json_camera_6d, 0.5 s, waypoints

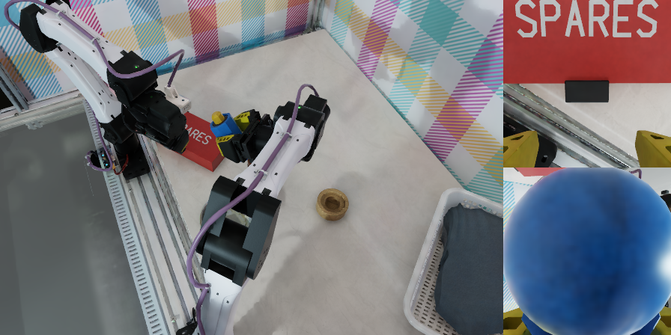R -51 -75 814, -83 -19 52, -48 71 -52, 50. L -208 -70 961, 14 36 92, 85 43 -30, 61. Camera 865, 0 -56 -83
{"right": {"position": [-0.051, -0.075, 0.814], "rotation": [0.271, 0.680, 0.681, -0.481, 0.708, -0.517], "gripper": 0.050}, "left": {"position": [-0.208, -0.070, 0.961], "rotation": [0.500, -0.830, 0.248, 0.855, 0.427, -0.296], "gripper": 0.061}}

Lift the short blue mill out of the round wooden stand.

{"right": {"position": [-0.051, -0.074, 0.814], "rotation": [0.271, 0.680, 0.681, -0.481, 0.708, -0.517], "gripper": 0.038}, "left": {"position": [-0.203, -0.058, 0.993], "rotation": [0.497, -0.831, 0.249, 0.856, 0.424, -0.296], "gripper": 0.062}}
